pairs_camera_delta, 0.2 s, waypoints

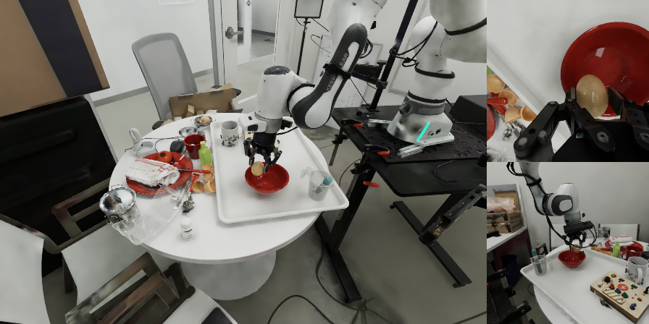R 54 19 827, -10 78 62, 88 37 -31, 45. Camera 636, 0 -78 -63

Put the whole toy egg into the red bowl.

position x=+42 y=+5 z=+19 rotation rx=-1.5 ry=+4.7 rz=+3.1 grip=-40
